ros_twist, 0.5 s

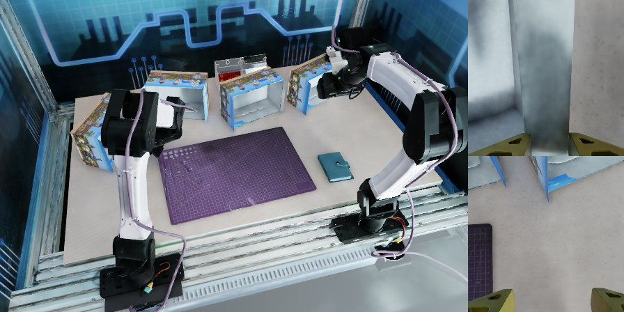R 338 -305 200, 57 -1 -82, -1 -100 0, 43. L 411 296 54, 42 69 -59, -28 -51 -81, 22. Camera -438 176 856, 67 -16 -73, -24 -97 -1

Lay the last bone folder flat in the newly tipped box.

right_twist: {linear: {x: 0.000, y: 0.000, z: 0.000}, angular: {x: 0.00, y: 0.00, z: 0.00}}
right_gripper: {position: 0.044}
left_twist: {linear: {x: 0.053, y: 0.085, z: -0.014}, angular: {x: 0.00, y: -0.01, z: 0.01}}
left_gripper: {position: 0.015}
